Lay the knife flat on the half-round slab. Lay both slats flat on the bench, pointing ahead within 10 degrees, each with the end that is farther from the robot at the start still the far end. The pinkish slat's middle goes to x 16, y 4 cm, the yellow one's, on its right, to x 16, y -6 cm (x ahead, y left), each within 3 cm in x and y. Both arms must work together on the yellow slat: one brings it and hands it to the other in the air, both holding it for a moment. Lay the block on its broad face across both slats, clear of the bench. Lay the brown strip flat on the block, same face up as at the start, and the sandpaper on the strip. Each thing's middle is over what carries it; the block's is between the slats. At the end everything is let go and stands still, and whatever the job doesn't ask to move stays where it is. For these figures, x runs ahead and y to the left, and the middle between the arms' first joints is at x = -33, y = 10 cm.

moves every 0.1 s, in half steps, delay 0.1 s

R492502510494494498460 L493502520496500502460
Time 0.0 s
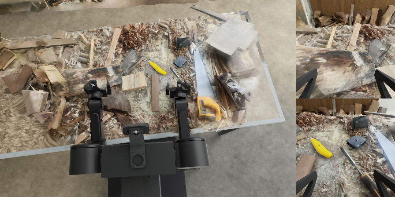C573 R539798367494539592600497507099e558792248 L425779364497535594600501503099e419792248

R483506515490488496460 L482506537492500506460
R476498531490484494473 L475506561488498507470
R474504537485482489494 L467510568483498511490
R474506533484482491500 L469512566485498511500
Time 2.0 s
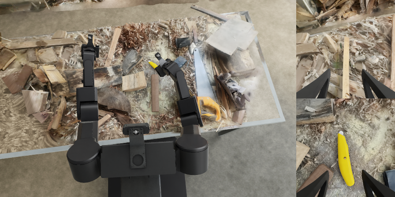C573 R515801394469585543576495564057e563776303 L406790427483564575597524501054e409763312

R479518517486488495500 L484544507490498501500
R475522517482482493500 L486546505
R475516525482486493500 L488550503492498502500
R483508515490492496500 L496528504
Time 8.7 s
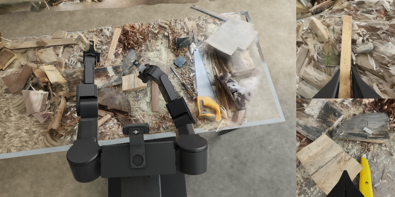C573 R483796379454583532558500582000e553778305 L404809426487568572598521498019e409759315

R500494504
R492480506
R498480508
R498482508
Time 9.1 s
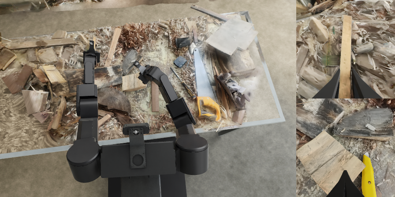C573 R484798378455584531559501581000e553778304 L404809426487568572598521498019e409759315

R496482508
R496482508
R498484508
R500488506
R500492506
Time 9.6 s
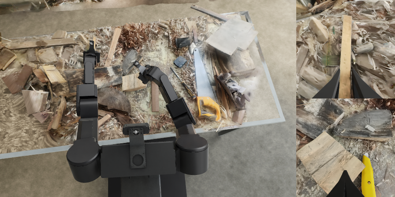C573 R483797378455584532558501581000e553778304 L404809426487568572598521498019e409759315

R498492506
R498492506
R500496504
hold
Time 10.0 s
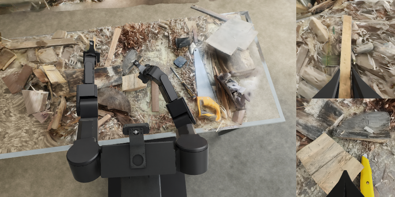C573 R483796379455583532558500581000e553778305 L404809426487568572598521498019e409759315

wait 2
R522504503498502496540
R546506508495502490540
R565508513495504488540
R571506518497506488524
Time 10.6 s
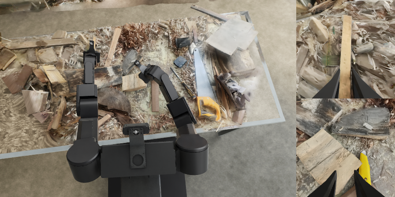C573 R487796379458586531558499581037e555777305 L404809426487568572598521498019e409759315

R561510513495506490511e547478512
R547508512494506494500e543476514
R544508510497502490500
R524516503496502496500
